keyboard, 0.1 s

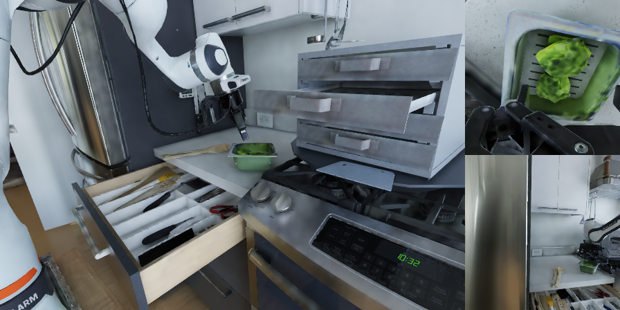R 27 226 825, 29 96 1, -7 1 100, 88. Camera 339, -2 33 94, 100 7 0

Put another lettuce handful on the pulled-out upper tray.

-
